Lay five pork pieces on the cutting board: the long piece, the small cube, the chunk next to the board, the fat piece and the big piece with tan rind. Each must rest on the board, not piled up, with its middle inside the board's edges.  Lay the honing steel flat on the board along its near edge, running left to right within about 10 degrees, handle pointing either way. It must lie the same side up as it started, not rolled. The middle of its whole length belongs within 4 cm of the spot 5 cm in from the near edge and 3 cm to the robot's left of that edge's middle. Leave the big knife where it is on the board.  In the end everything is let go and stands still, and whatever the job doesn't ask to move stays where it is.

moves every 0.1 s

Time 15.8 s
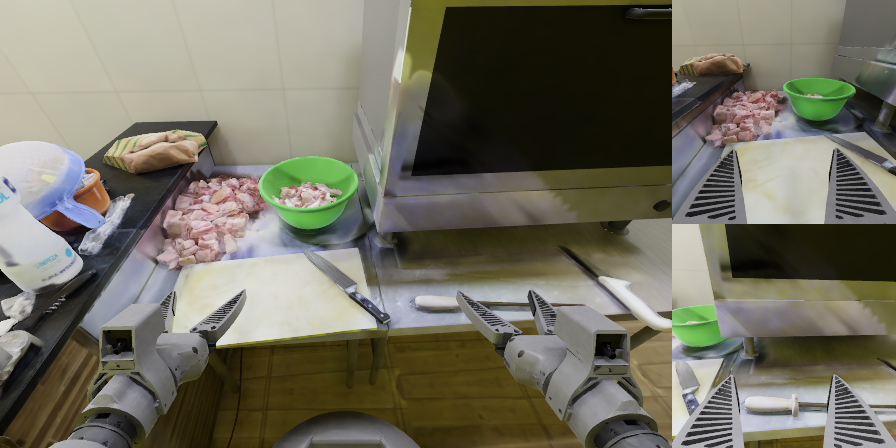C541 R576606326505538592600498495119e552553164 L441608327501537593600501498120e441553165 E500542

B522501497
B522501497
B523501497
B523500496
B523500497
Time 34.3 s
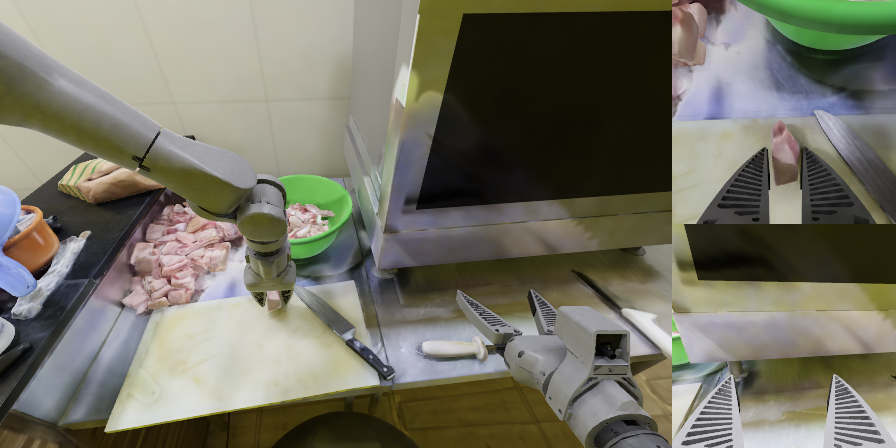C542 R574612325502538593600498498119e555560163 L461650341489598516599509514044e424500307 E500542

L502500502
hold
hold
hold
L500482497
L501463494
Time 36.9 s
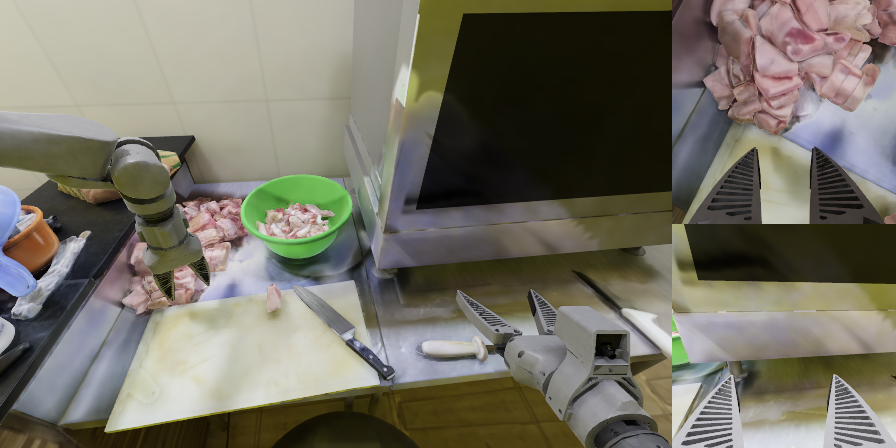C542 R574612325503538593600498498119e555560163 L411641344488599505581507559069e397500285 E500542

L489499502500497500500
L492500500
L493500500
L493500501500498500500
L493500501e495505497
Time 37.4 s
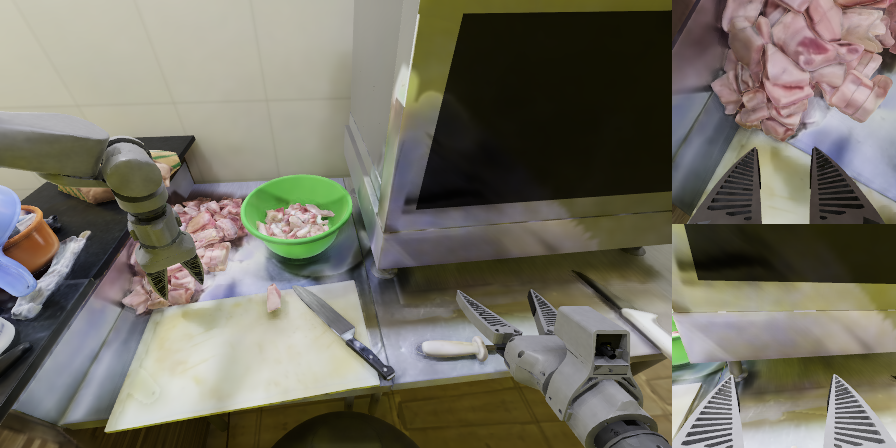C542 R574612325502538593600498498119e555560163 L407641344487599505579507561069e396500285 E500542

L494500500500498500500e495506496
L495501500
L496500500
L498500501
L498499501
L498499502
L498499502
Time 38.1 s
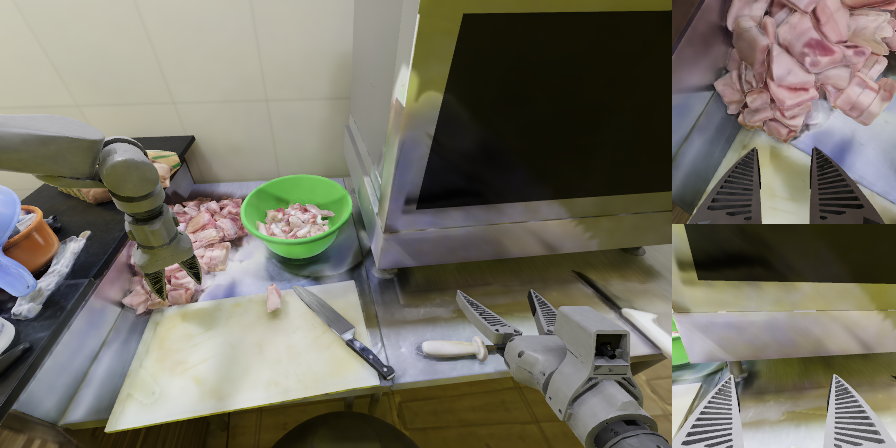C542 R574612325502538593600498498119e555560163 L406641344488599504578507562069e395502284 E500542

hold
hold
hold
L496514502
L492529505
L493527502
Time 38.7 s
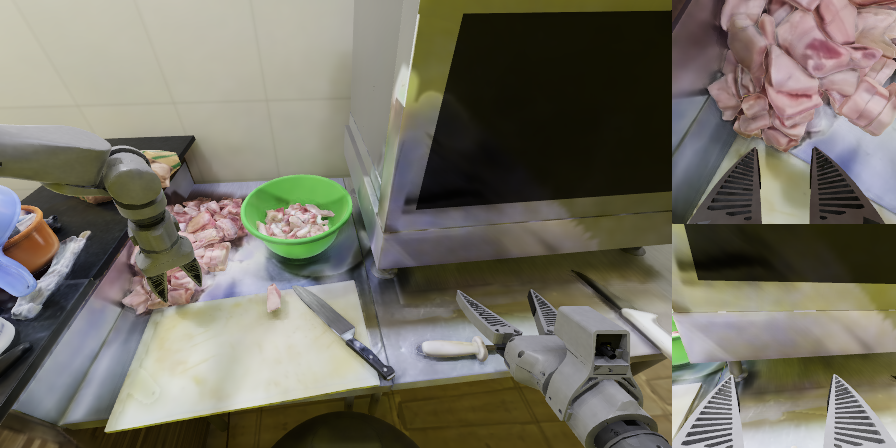C542 R574612325502538593600498498119e555560163 L404647345487599505578507562069e396504287 E500542

L494524500
L495524503
L496517502
L498507501
L500502503500499500487e499505501
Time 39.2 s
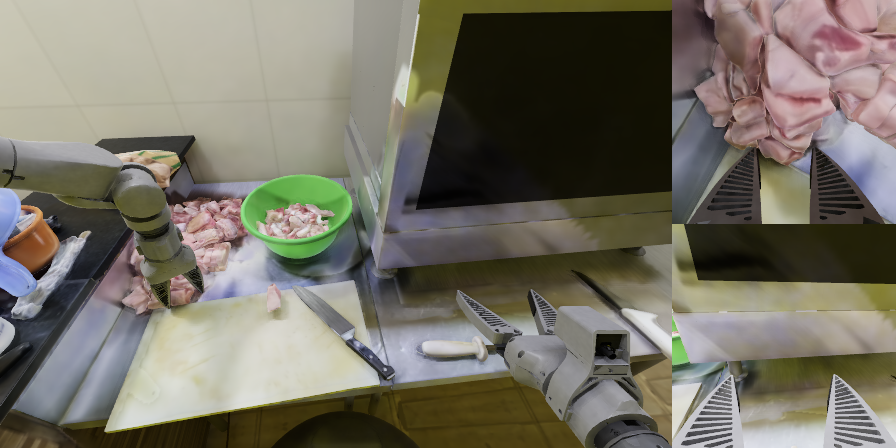C542 R574612325502538593600498498119e555560163 L402654347487599504578507562066e398508291 E500542

L501501505500499500487e499505501
L502502501500495499494
L505501502500492499500
L505501502500493499460
L504501501500498499460
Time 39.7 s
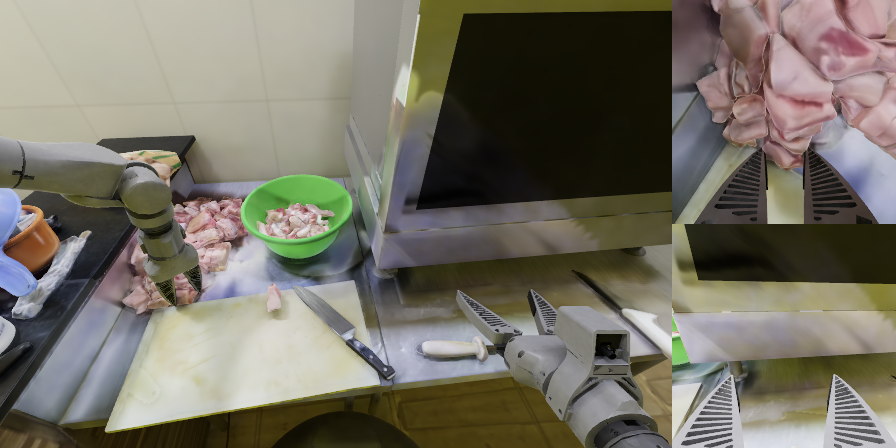C542 R574612325503538593600498498119e555560163 L403655347487599503574508567049e398509291 E500542

L501500501501499500460
L501500501501499500460
L501500502501500500460
L500500502500500500460
L505490500
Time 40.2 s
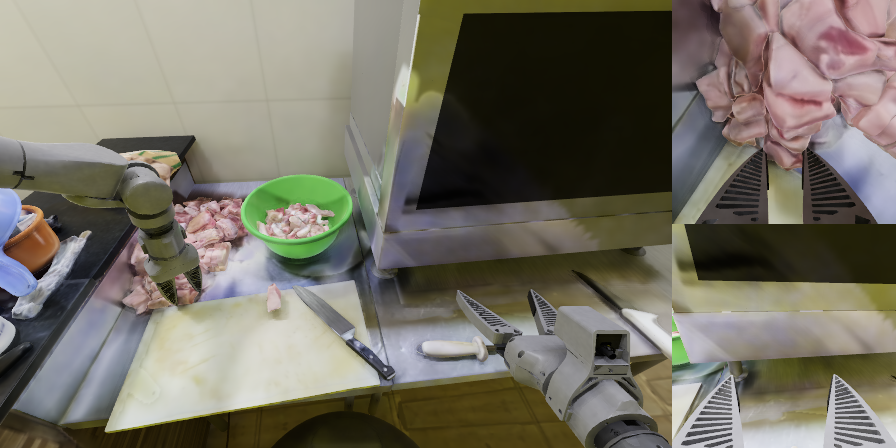C542 R574612325503538593600498498119e555560163 L403654347487599503574508567046e398509291 E500542

L510481498
L516471498
L518467497
L512478499
L505492501
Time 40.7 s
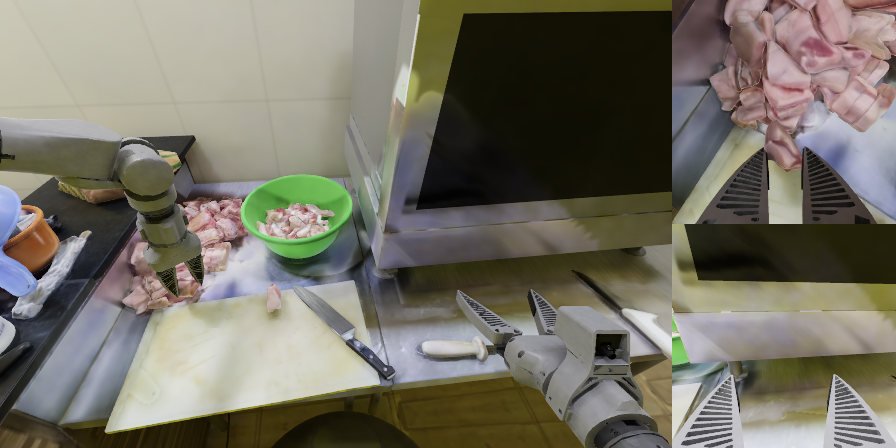C542 R574612325503538593600498498119e555560163 L408643346487599503574508567045e396504287 E500542

hold
hold
hold
hold
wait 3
L502499495501506499490
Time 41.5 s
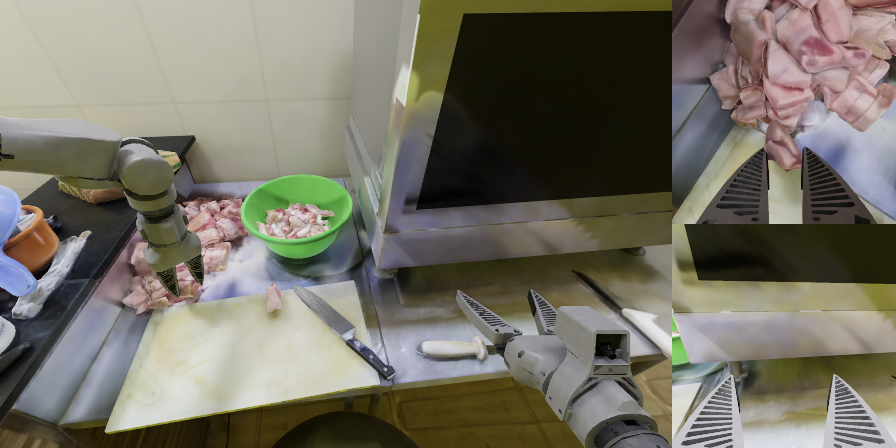C542 R574612325503538593600498498119e555560163 L409643345487599503574508567045e396503286 E500542

L503499489501511499490
L506497486500516500490
L507496486500518500490e496492489
L507497485500519500490
L507496487501520500490
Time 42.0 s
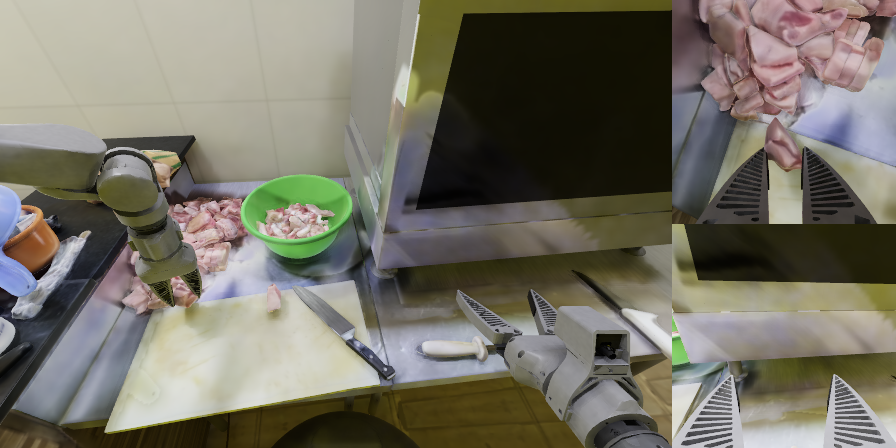C542 R574612325503538593600498498119e555560163 L410643338488599506590508544045e393502281 E500542

L507498489501520499490
L506499489500519499490
L505506489500514500490
L505512488500510500490
L503520491500505500490
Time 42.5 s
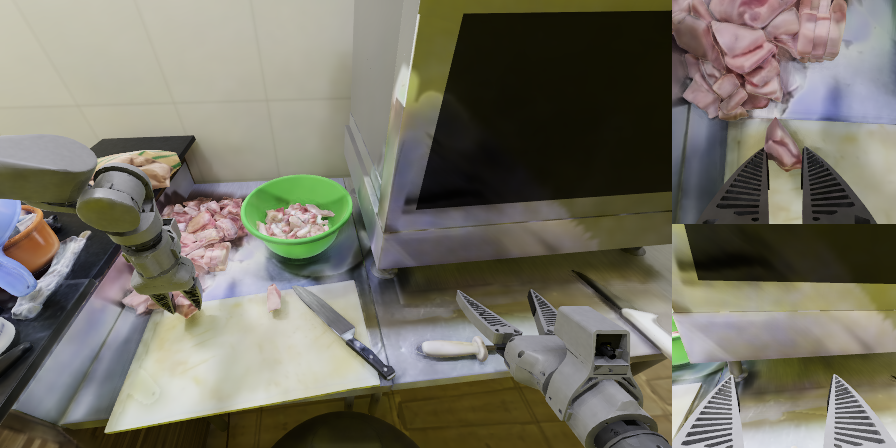C542 R574612325502538593600498498119e555560163 L412646333491599510597507521045e390503277 E500542

L502525495
L500517498
L499507499
L499501501500501500520
L499500502500501500520
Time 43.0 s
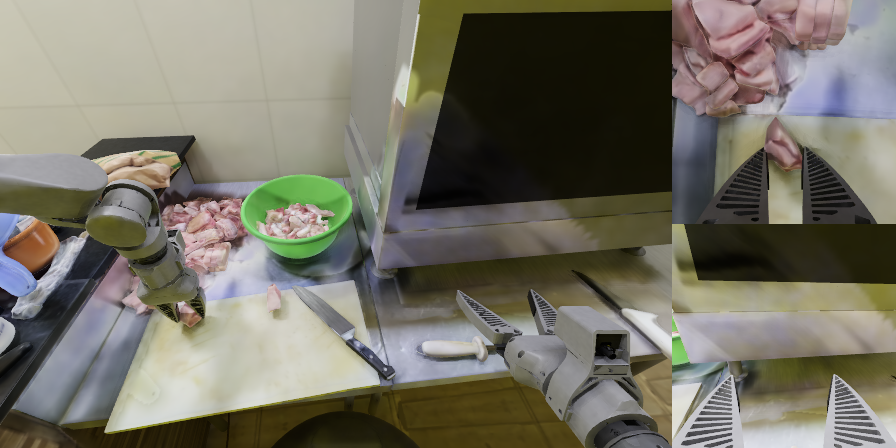C542 R574612325502538593600498498119e555560163 L412651332491599509598507521052e391505279 E500542

L499500501500501500519
hold
hold
hold
hold
L502482500
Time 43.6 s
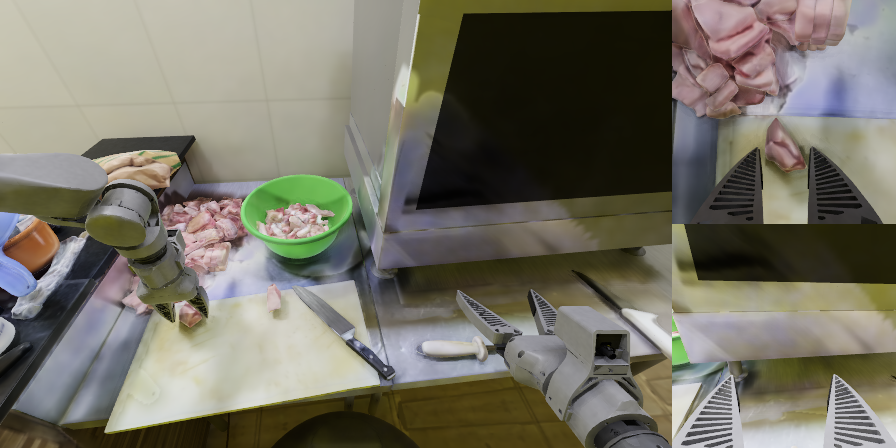C542 R574612325503538593600498498119e555560163 L412650332491599509598507520063e391504280 E500542

L503464500
L502463516502504504489
L499471532503508508489
L496484535501510511495e532477535
L492494532500509511500e536483538
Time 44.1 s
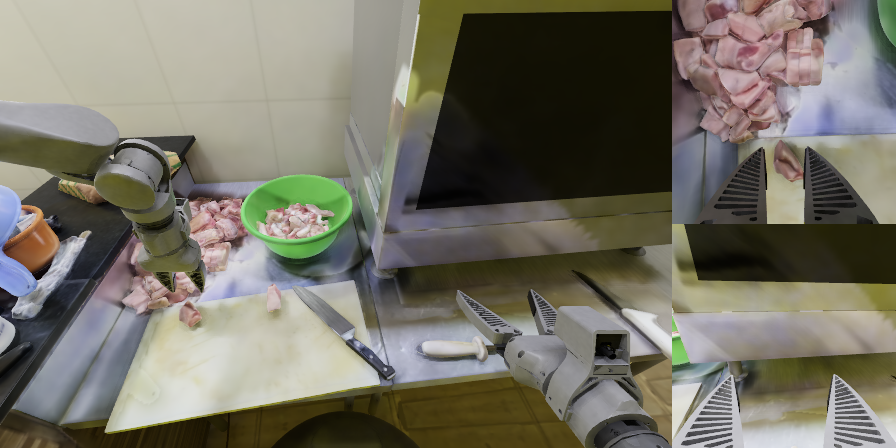C542 R574612325503538593600498498119e555560163 L411637344481597513598517510051e398496284 E500542

L494497530500508510500
L494496531501509509500
L495496532501509510500
L494496531501509509500e533496524
L493496532501509510500e535497524
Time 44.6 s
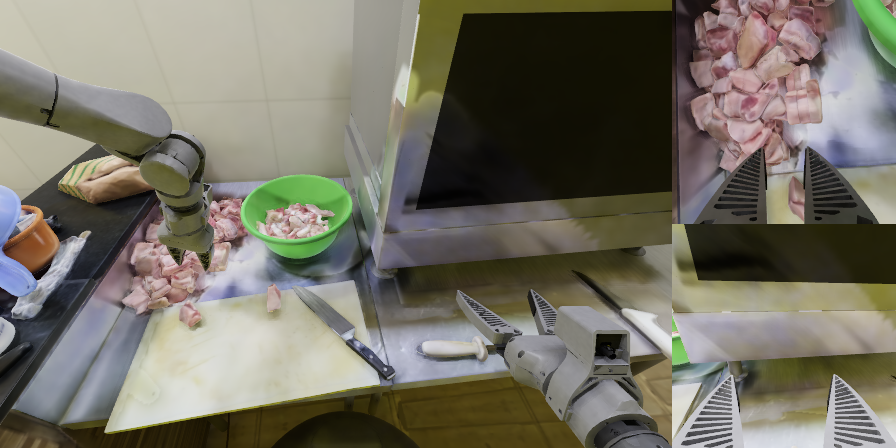C542 R574612325502538593600498498119e555560163 L408635360469593519594533496052e412493297 E500542

L492494535501510511500
L495495533501509509500
L495497531501509509500
L494496534501509510500
L495496531500508509500e530507516
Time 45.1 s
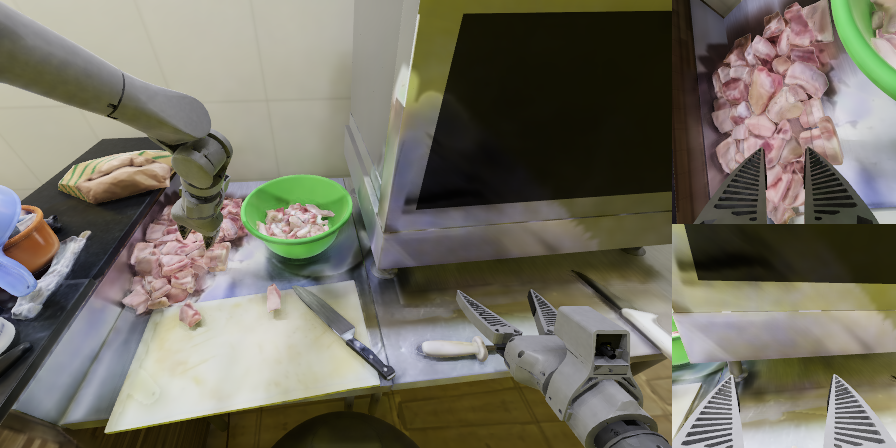C542 R574612325502538593600498498119e555560163 L405632377458587527586548483052e426495306 E500542

L495496532501509509500
L494495533501509510500
L495497529501508509500
L498498518500505505500
L499499514500504504500
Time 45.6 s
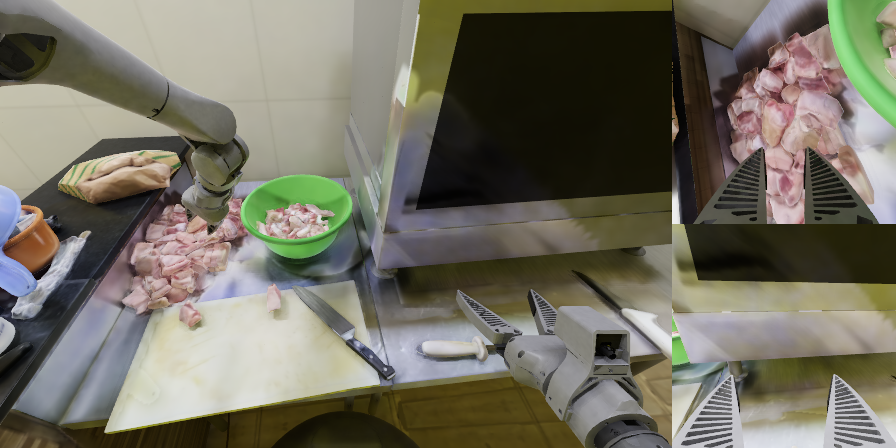C542 R574612325503538593600498498119e555560163 L402630391450580534576559473052e436500311 E500542

L498497515501504505500
L499498514501504504500
L498499512500503503500
L497499510500502503500
L498499507500502503500
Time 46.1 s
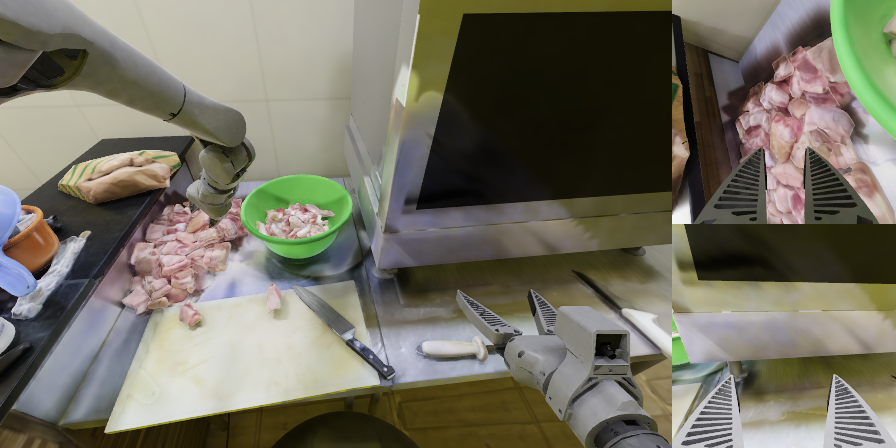C542 R574612325503538593600498498119e555560163 L402629397448577537571563470052e440502313 E500542

L498500505
L498499505500502502500
L497499506
L498499505500502502500
L498499504
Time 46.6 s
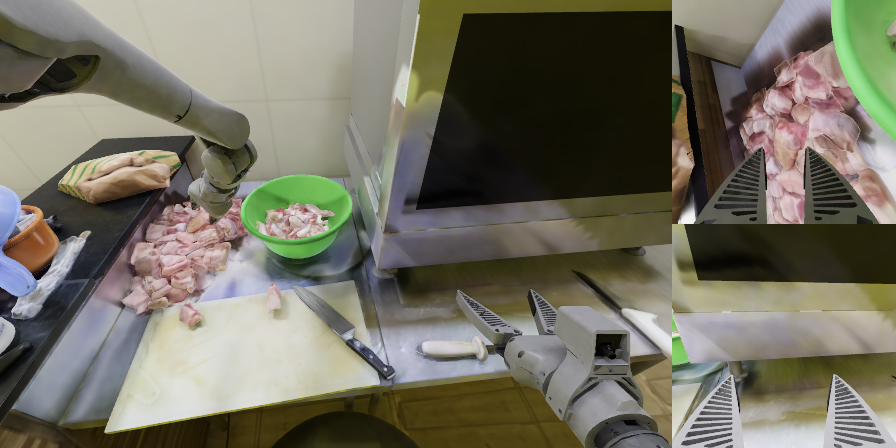C542 R574612325503538593600498498119e555560163 L401628400447575539569565468052e442504314 E500542

hold
hold
hold
hold
L491512506
L485523512
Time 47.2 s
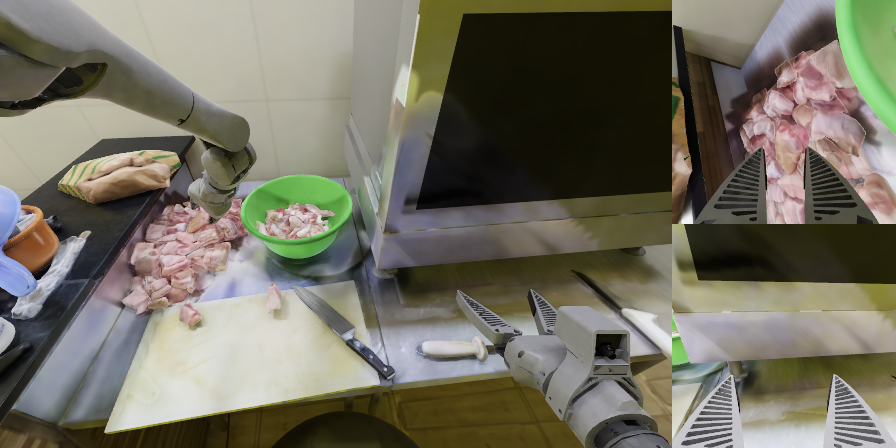C542 R574612325502538593600498498119e555560163 L399630402447575539568566467052e443506314 E500542

L488521508
L491518507
L489517509
L492512506e497514502
L498506502e496505500
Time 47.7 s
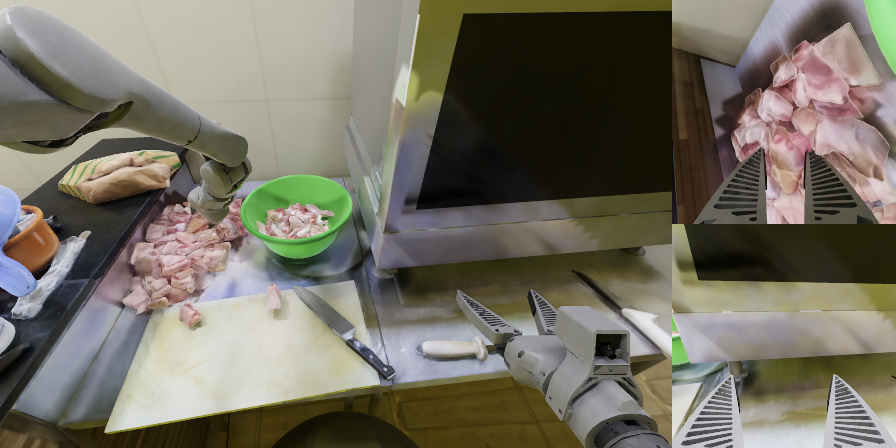C542 R574612325503538593600498498119e555560163 L395638406447575539568566467052e444515317 E500542

L498502498500500500460
L499501498500500500460
L500500499500500500464
L500500499500500500467
L500500500500500500468
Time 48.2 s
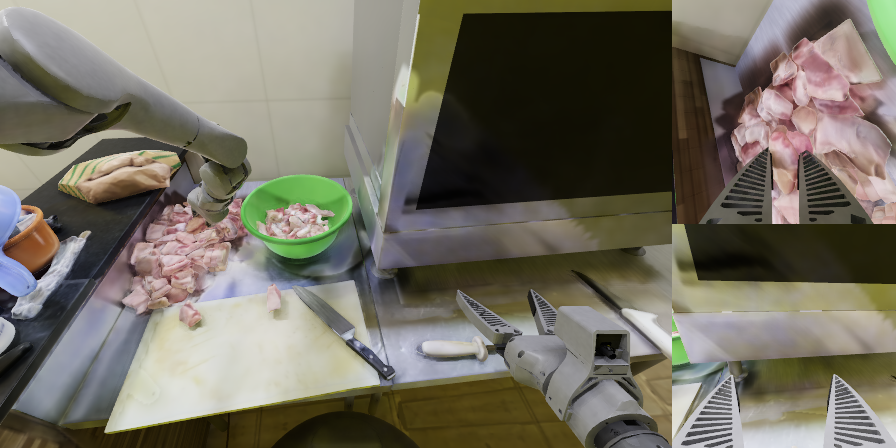C542 R574612325503538593600498498119e555560163 L394638406447575539567566467034e443514316 E500542

L500500500500500500468
L506485494
L512471489
L516458485
L517453484
L510468492
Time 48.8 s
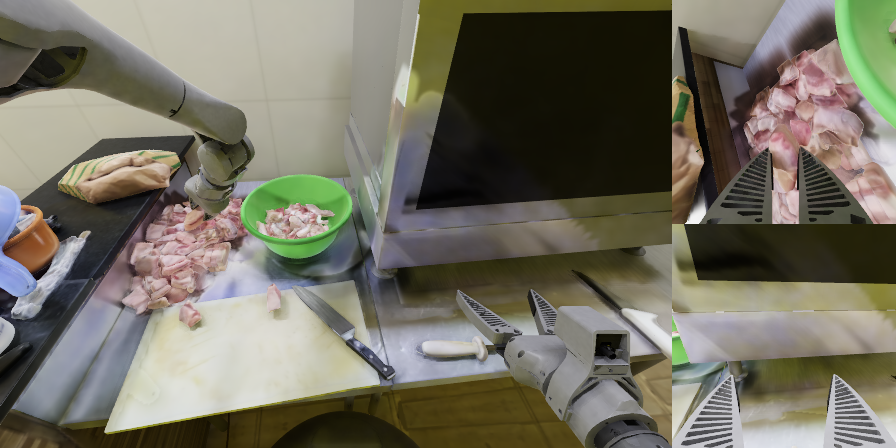C542 R574612325503538593600498498119e555560163 L400626399447575539568566466033e440502313 E500542

L503485500
L500496500
L500498500
hold
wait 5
L503499485497502499490
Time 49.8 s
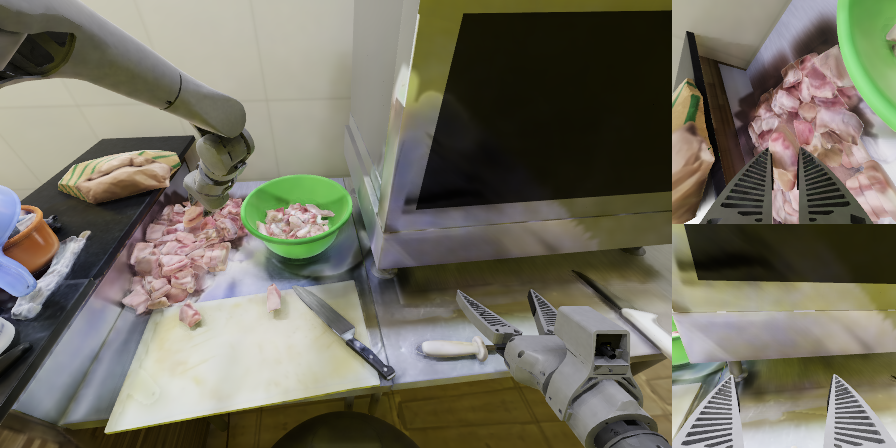C542 R574612325503538593600498498119e555560163 L401622398447575539567565466033e439498311 E500542

L505498470495504498490
L503498470495504498490
L502496472495505498490
L504496468493506498490
L505497464492506498490
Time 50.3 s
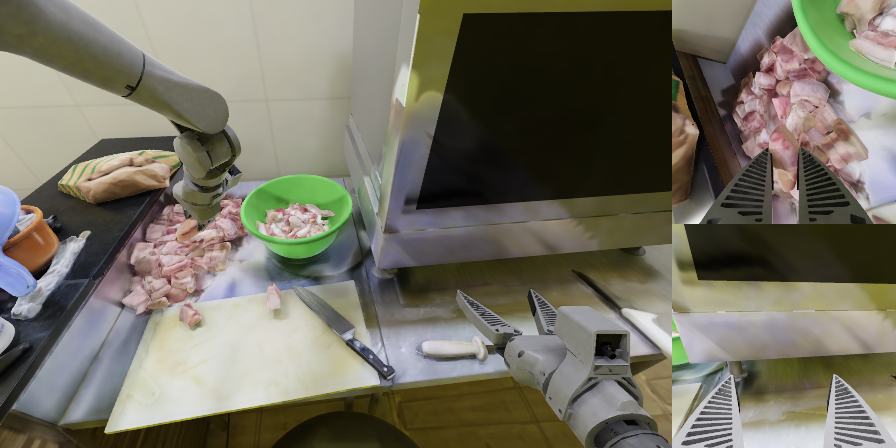C542 R574612325503538593600498498119e555560163 L404621382453581535567558454033e431490305 E500542

L503497477496504499490
L502499476496504499490
L502501469494505499490
L503501463492506498490e476492484
L502500476495504498490e479497488
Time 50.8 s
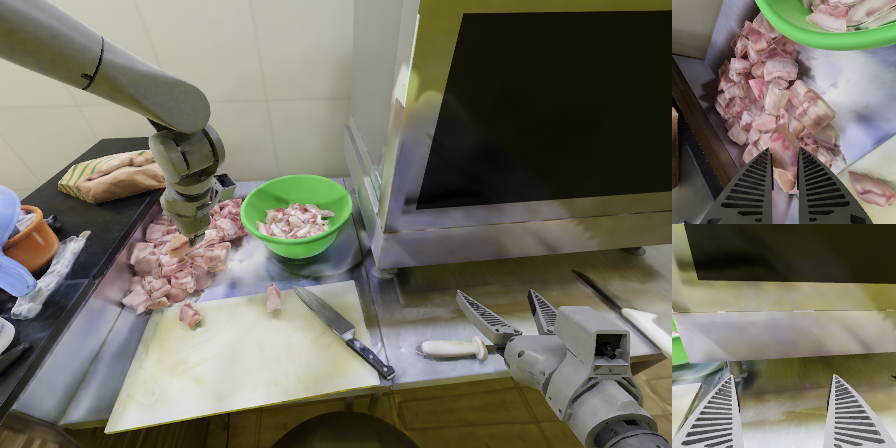C542 R574612325503538593600498498119e555560163 L406621369457585530564552444033e425485300 E500542

L500504474495504498490
L500506469494505498490
L500507462493506498490
L500504476495504498490
L500505475495504498490e480504488
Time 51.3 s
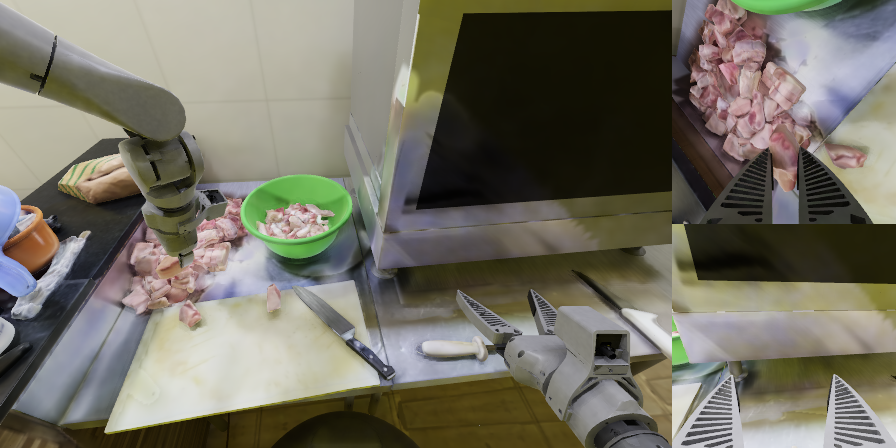C542 R574612325503538593600498498119e555560163 L406624354462589524561544434033e416483293 E500542

L499507470494505498490e476505486
L500510461492505497490
L500507474495504498490
L500506475495504499490
L499507469494505498490
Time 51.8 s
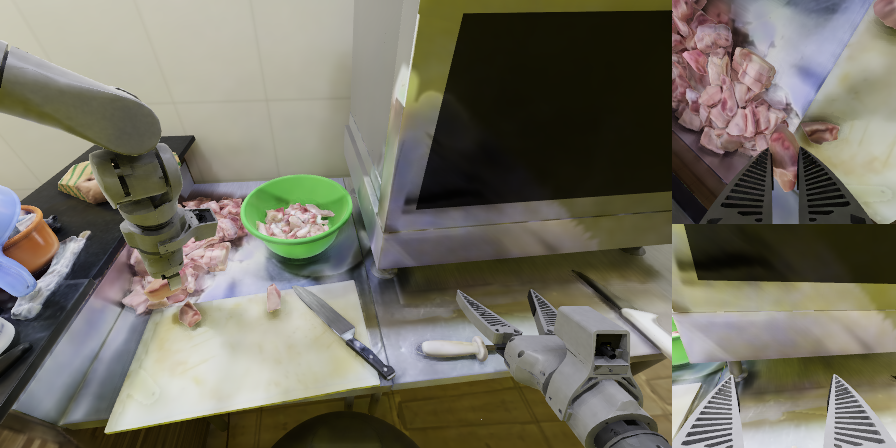C542 R574612325503538593600498498119e555560163 L406627342466592519557536426033e409484288 E500542

L499508463493506498490e480505483
L501505476495504498490
L501507474495504498490
L499508468494505498490
L500509462492506498490
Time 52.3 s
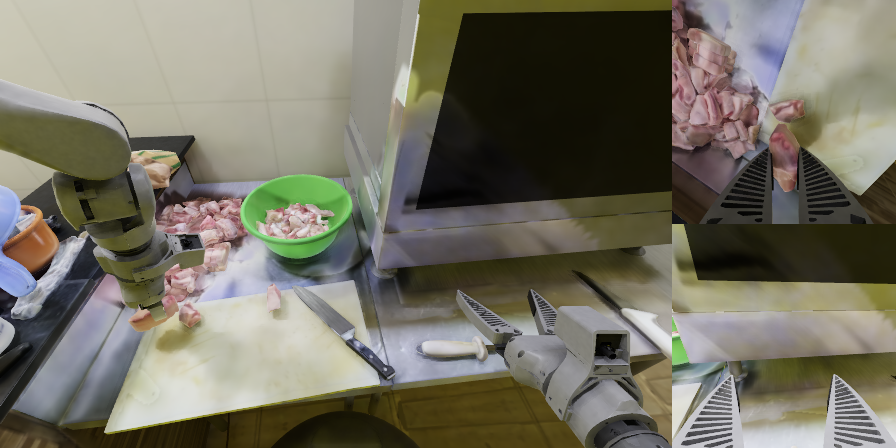C542 R574612325503538593600498498119e555560163 L405631324471595510551524417033e401487281 E500542

L501505477495504498490
L501511479496503498490
L500519476496504498490
L501516480496503499490
L503518492
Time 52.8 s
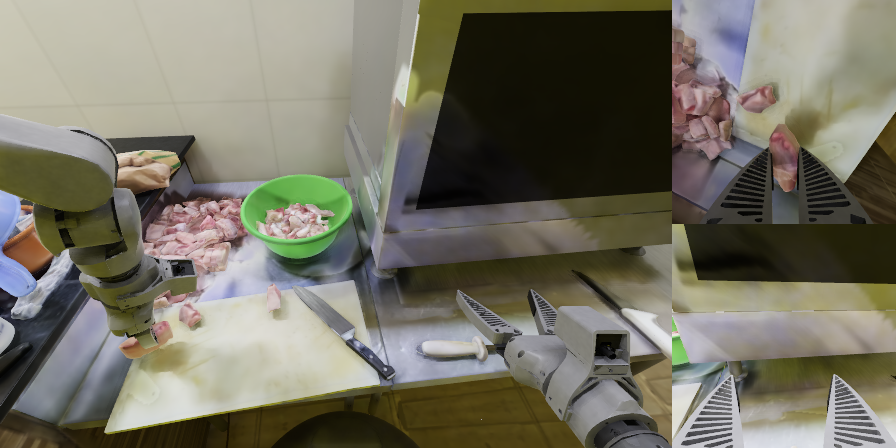C542 R574612325503538593600498498119e555560163 L405637315473596505546518413033e398490279 E500542

L502525498e496521510
L501520496e495517506
L499510494
L499502498500500500520
L499501500500500500520
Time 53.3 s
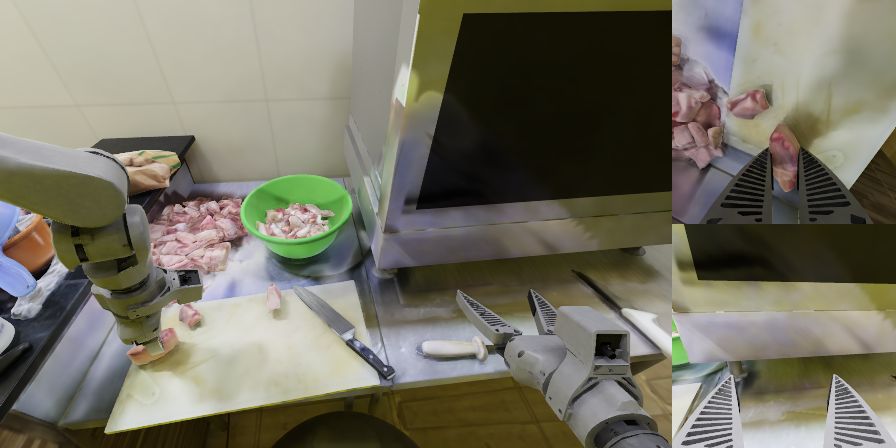C542 R574612325503538593600498498119e555560163 L405643314474596505547517413041e397494282 E500542

L499501500500500500519
hold
hold
hold
hold
L505482500
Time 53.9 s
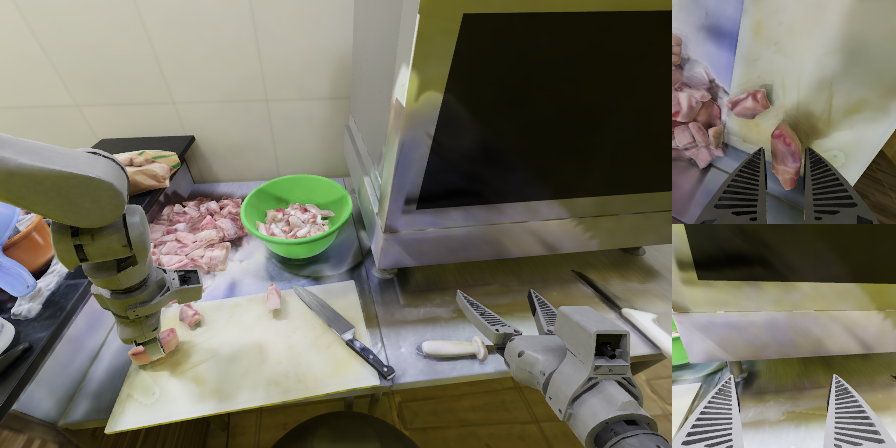C542 R574612325503538593600498498119e555560163 L405642314473596504547517413052e397493281 E500542

L510463501
L507465514499508500516
L501476526497515500516
L496486532496518500510
L494491536496519500500
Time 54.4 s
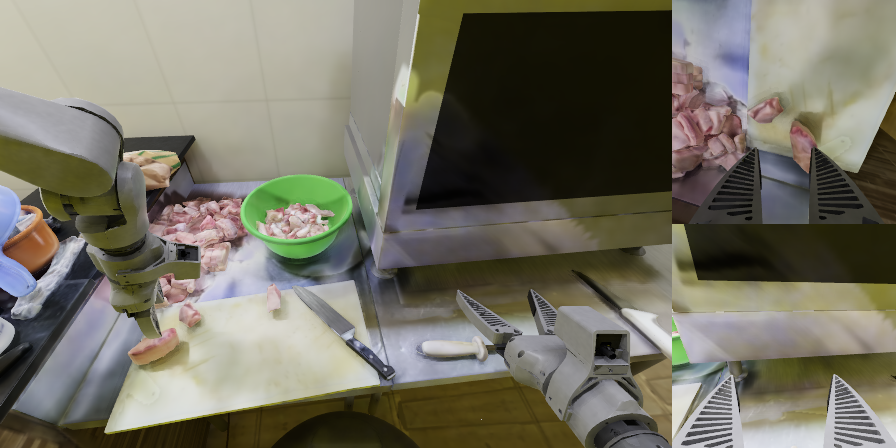C542 R574612325502538593600498498119e555560163 L406631323475597504529511405067e402484280 E500542

L493493538496520500500
L493494539495520500500
L494494538495520499500e509498508
L494495538495520499500e502505506
L494498534495519499500
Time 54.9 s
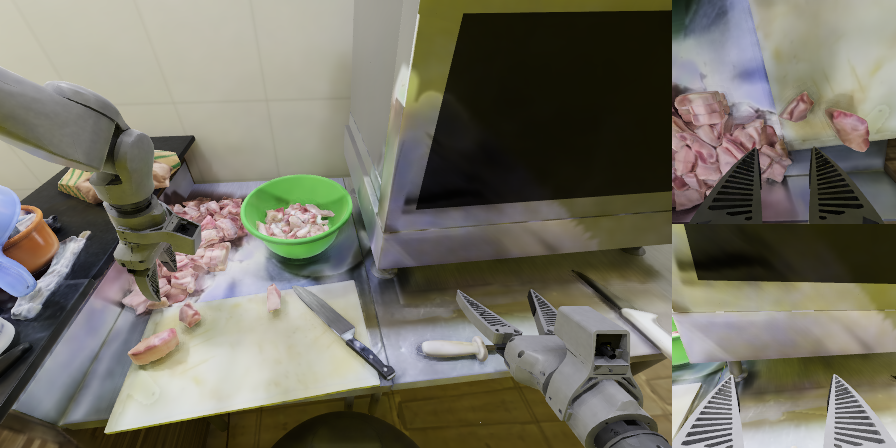C542 R574612325502538593600498498119e555560163 L402629343477597504493503400067e409481284 E500542

L495498535495519499500
L497498520497512500500
L498498518497510500500e491513503
L497498521496512500500e487517503
L496502519496510498500
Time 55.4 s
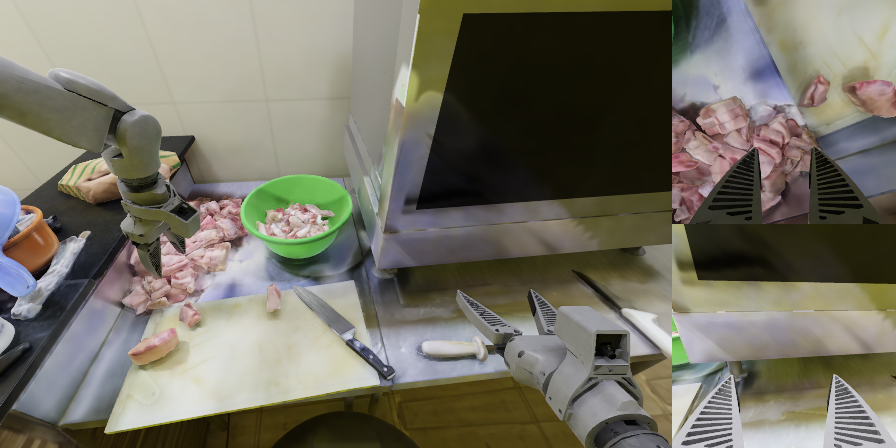C542 R574612325502538593600498498119e555560163 L400627356478597504470497405067e408485288 E500542

L499503509498506499500
L499500509499506499500
L500499511498507500500e490513500
L499498512498506500500e489515500
L498504504498503499500
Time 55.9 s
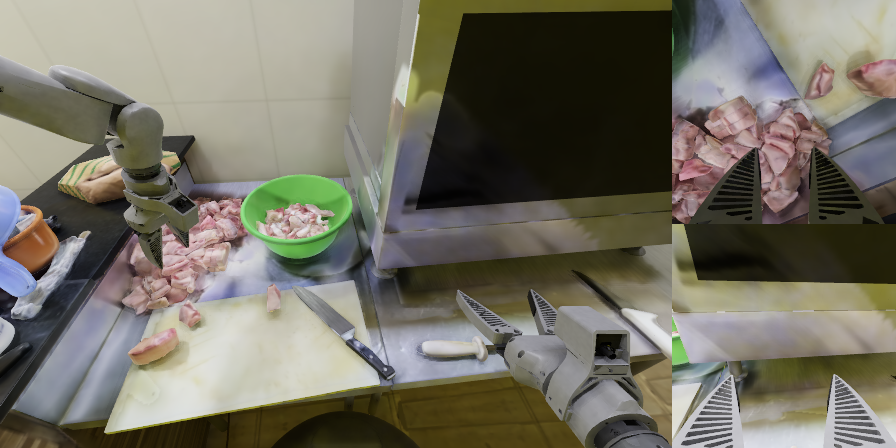C542 R574612325502538593600498498119e555560163 L399627361478598503461494408067e406490289 E500542

L499502504498504499500
L501500506499504499500
L500499506499504500500e496507501
L500499506499503500500e496507501
L500502504499503499500
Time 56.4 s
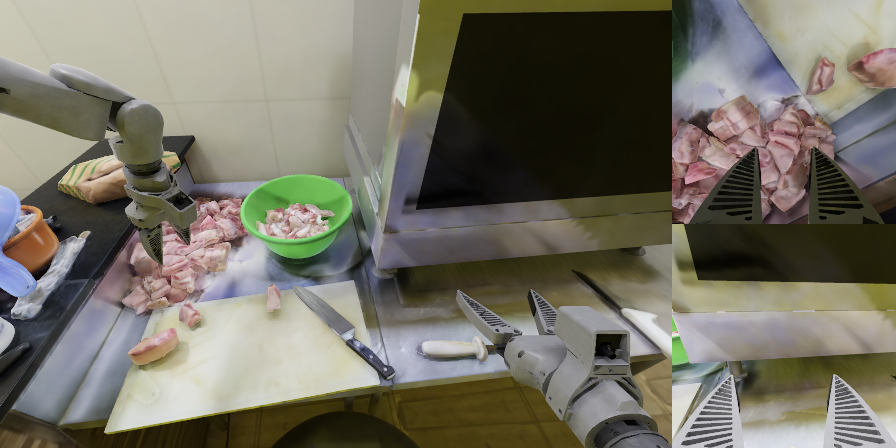C542 R574612325502538593600498498119e555560163 L398627364479598502455492411067e405492291 E500542

L500501502
L501500502
L502499502
L502499502
L502499502
L502499501
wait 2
L498514501
L495529501
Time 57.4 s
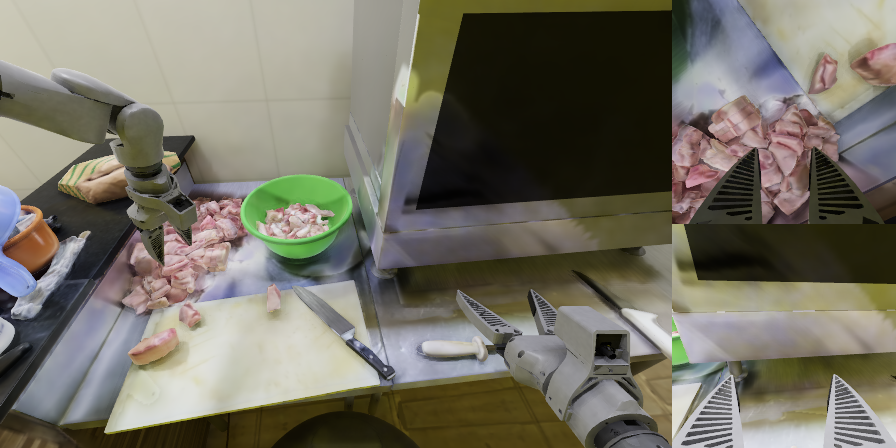C542 R574612325502538593600498498119e555560163 L398628365480598503454493412067e405494291 E500542

L494528498
L495524498499501501500
L495524500
L497517499e497512503
L498507498e496507499
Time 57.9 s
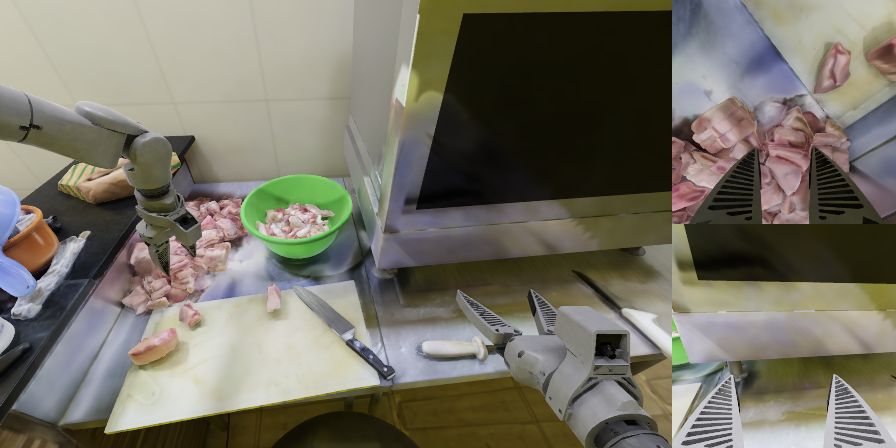C542 R574612325502538593600498498119e555560163 L397640366479598503452493412067e406500296 E500542

L497503496500499500460
L497501497500499500460
L498500499500500500460
L498500499499500500460
L499500499500500500460
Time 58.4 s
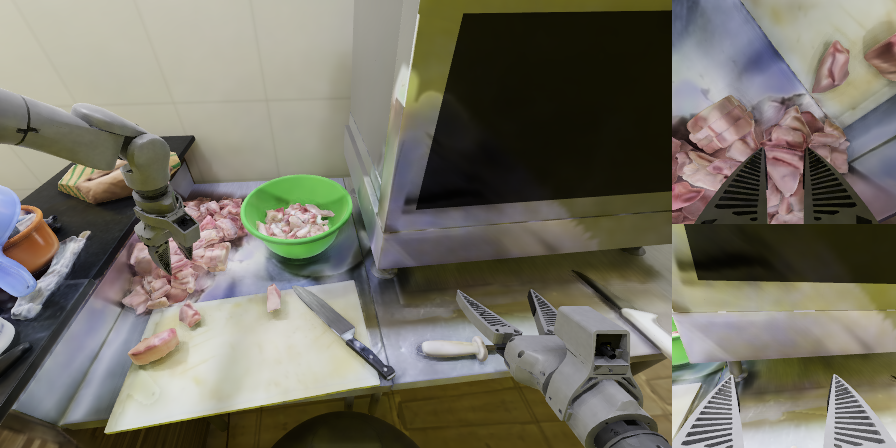C542 R574612325502538593600498498119e555560163 L396640365479598503453493412050e405500295 E500542

L500500499500500500460
L508486497
L515472495
L521459494
L524454494
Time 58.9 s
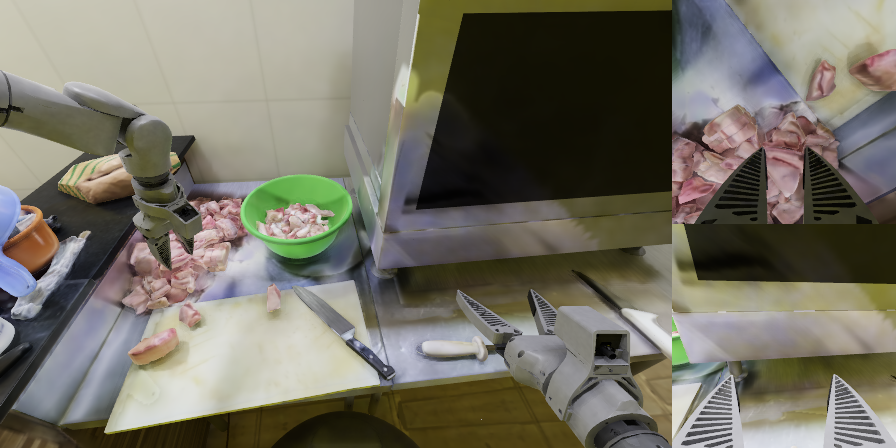C542 R574612325502538593600498498119e555560163 L402630362479598502452492413050e404495291 E500542

L516470498
L506488502
L501498500
hold
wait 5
L513504492498500500490
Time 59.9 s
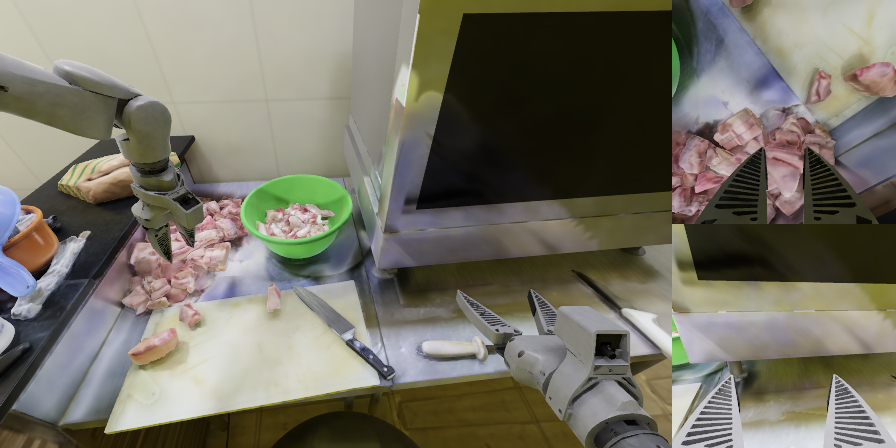C542 R574612325502538593600498498119e555560163 L404625362479598503453493412050e404491289 E500542

L525507484497499500490
L522508485
L521508485497500500490
L527509483497501500490
L530511480496501500490e517494511
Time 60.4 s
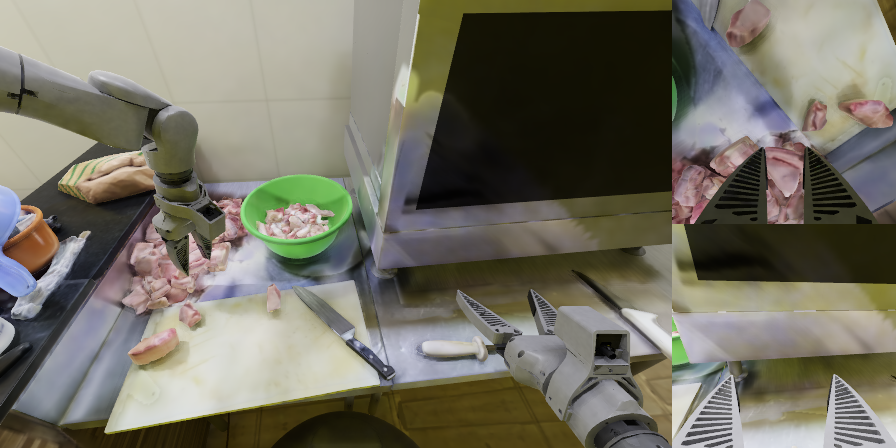C542 R574612325502538593600498498119e555560163 L416628355480598498453489412050e407491291 E500542

L530511479496500500490e520493512
L529510481497501501490
L529510481497501500490
L530511480496501500490
L530512480496500500490e520500513
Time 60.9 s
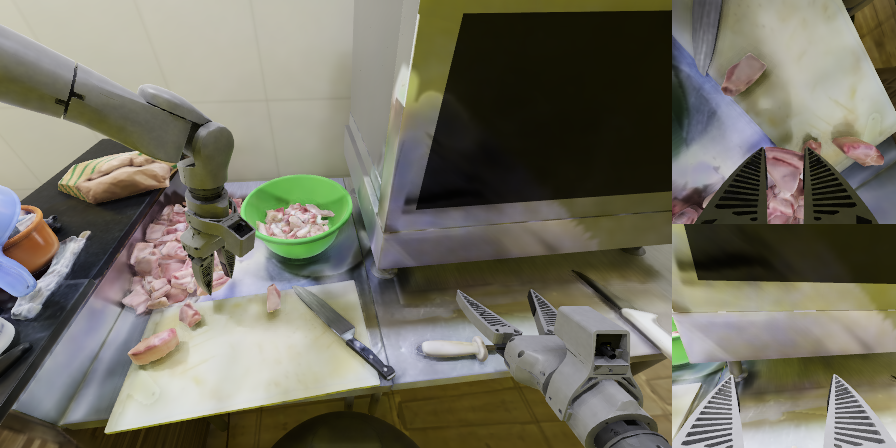C542 R574612325502538593600498498119e555560163 L433633344481598491454483413050e415490297 E500542

L529512480497500500490e522500514
L524518483498501501490
L522524485498501501490
L512529490
L504530495
